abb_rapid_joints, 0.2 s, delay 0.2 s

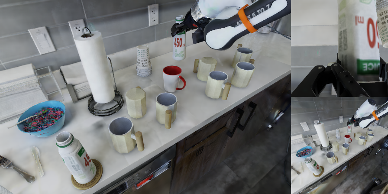R joints -8 17 4 -110 -23 177 22, 787 -22 242, 76 -6 -65, 7 100 -1, 55. Camera 187 505 521, 67 -36 -65, -51 -86 -5
MoveAbsJ [-7.9,17.2,4.4,-110.0,-23.4,176.9,21.8], vmax, fine, tool0;
g_MoveTo 55.1;

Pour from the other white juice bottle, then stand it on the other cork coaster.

MoveAbsJ [-7.4,14.5,4.1,-112.8,-22.7,176.0,23.0], vmax, fine, tool0;
g_MoveTo 15.2;
